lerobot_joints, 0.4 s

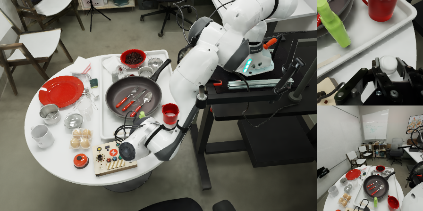R joints 48 82 -17 -63 5 105 -22, 463 270 51, -34 -55 -76, -85 53 1, 38. Camera 513 874 1072, -7 -63 -78, -99 12 -1
{"j1.pos": 47.6, "j2.pos": 81.7, "j3.pos": -16.8, "j4.pos": -62.8, "j5.pos": 4.8, "j6.pos": 104.8, "j7.pos": -21.7, "grip.pos": 43}

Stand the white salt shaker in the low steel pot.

{"j1.pos": 49.3, "j2.pos": 73.6, "j3.pos": -18.0, "j4.pos": -71.4, "j5.pos": 4.6, "j6.pos": 105.1, "j7.pos": -22.9, "grip.pos": 0}
